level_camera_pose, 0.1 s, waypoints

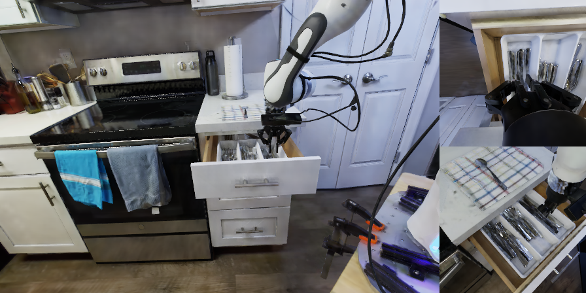R 194 413 781, 0 100 0, -100 0 9, 23. Camera 318, -3 44 90, 100 7 0
R548603445500600500400500509023

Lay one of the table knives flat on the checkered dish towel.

R548607448500600500400500509023
